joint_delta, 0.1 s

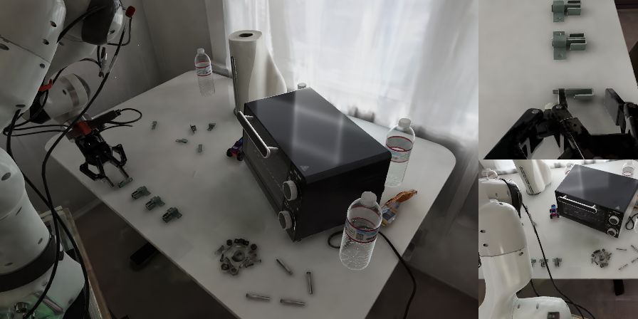R joints 24 48 47 -123 -57 95 7, 206 301 18, 21 -70 -68, -96 -29 0, 46. Camera 190 -541 647, 35 70 -62, 86 -51 -9

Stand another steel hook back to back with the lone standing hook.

R495496504493497504499514
